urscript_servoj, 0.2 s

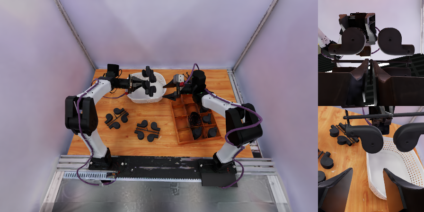R joints 21 99 62 26 -67 -29, 360 -10 218, 4 100 -9, 96 -1 30, 53. L joints -5 106 78 -23 73 -110, 388 100 256, 10 -97 -22, 95 2 32, 4. Camera -110 -2 853, 51 3 -86, 2 -100 -2
servoj([0.3627, 1.7362, 1.0736, 0.4497, -1.1641, -0.5030]) # right
rq_move(104) # right
servoj([-0.0826, 1.8528, 1.3662, -0.4092, 1.2824, -1.9220]) # left
rq_move(244) # left

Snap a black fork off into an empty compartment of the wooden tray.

servoj([0.3692, 1.7269, 1.0793, 0.4541, -1.1678, -0.4919]) # right
rq_move(102) # right
servoj([-0.0806, 1.8674, 1.3462, -0.4097, 1.3663, -1.9062]) # left
rq_move(255) # left
